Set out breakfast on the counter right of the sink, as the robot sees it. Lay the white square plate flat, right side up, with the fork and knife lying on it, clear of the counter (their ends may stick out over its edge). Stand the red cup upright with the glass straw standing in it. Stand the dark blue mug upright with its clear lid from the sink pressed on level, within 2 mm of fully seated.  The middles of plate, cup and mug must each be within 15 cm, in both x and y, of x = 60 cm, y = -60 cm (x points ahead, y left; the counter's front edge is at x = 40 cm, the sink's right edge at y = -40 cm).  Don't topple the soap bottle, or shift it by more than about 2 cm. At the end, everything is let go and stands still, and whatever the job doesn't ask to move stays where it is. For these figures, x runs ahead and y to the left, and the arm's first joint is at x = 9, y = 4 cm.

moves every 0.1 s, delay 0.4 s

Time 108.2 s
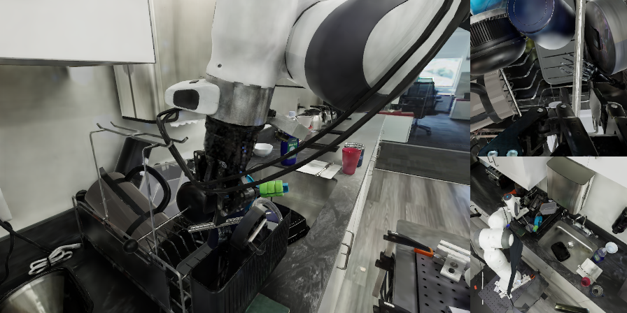C520 R486559333479597512562523425028e605443333

R492501495499501503500
R492501495499501503472
R492501495499501503472
R494502496498501503475
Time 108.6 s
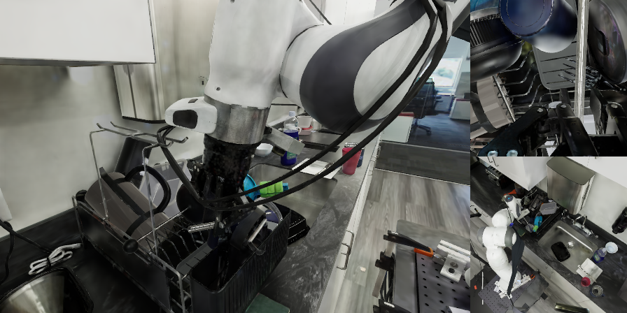C520 R486564333479597512562522425028e602444336

R495502498499501502484
R497502499499501501490
R497502499499500501490
R499498500496500504490
